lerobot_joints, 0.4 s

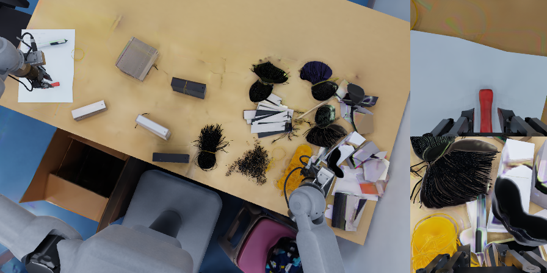R joints 15 6 -57 113 124 -36 59, 489 -452 57, 48 -27 -83, -23 -96 18, 24. L joints 113 22 -55 -69 -34 20 67, 426 601 24, -1 0 -100, -83 -56 1, 26. Camera 337 -68 1137, 10 3 -99, 36 -93 0
{"right_j1.pos": 15.3, "right_j2.pos": 6.2, "right_j3.pos": -56.9, "right_j4.pos": 113.3, "right_j5.pos": 123.8, "right_j6.pos": -36.2, "right_j7.pos": 59.2, "right_grip.pos": 27, "left_j1.pos": 112.8, "left_j2.pos": 22.2, "left_j3.pos": -54.6, "left_j4.pos": -69.3, "left_j5.pos": -34.1, "left_j6.pos": 20.3, "left_j7.pos": 66.8, "left_grip.pos": 30}

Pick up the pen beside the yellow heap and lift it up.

{"right_j1.pos": 12.4, "right_j2.pos": 10.3, "right_j3.pos": -59.1, "right_j4.pos": 107.7, "right_j5.pos": 120.8, "right_j6.pos": -31.7, "right_j7.pos": 57.1, "right_grip.pos": 29, "left_j1.pos": 107.0, "left_j2.pos": 22.0, "left_j3.pos": -53.5, "left_j4.pos": -69.7, "left_j5.pos": -31.6, "left_j6.pos": 21.3, "left_j7.pos": 71.4, "left_grip.pos": 30}
